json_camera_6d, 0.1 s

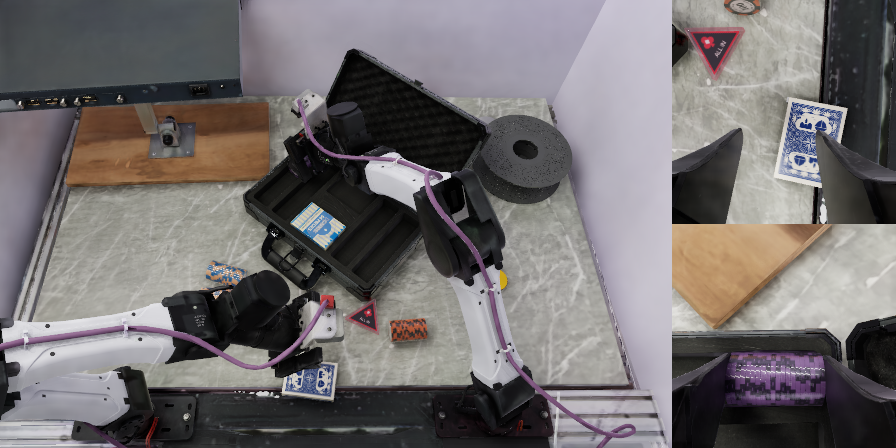R -71 -149 1121, -67 -28 69, 66 -64 39, 67. L -35 201 873, 76 27 59, 7 87 -48, 57. Camera 958, 2 -51 -86
{"right": {"position": [-0.071, -0.149, 1.121], "rotation": [-0.337, -0.714, -0.613, 0.661, -0.643, 0.386], "gripper": 0.067}, "left": {"position": [-0.035, 0.201, 0.873], "rotation": [0.647, -0.405, -0.646, 0.066, 0.873, -0.482], "gripper": 0.057}}

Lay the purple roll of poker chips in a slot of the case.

{"right": {"position": [-0.069, -0.148, 1.117], "rotation": [-0.341, -0.717, -0.608, 0.656, -0.645, 0.392], "gripper": 0.053}, "left": {"position": [-0.035, 0.201, 0.873], "rotation": [0.646, -0.406, -0.647, 0.066, 0.874, -0.482], "gripper": 0.057}}
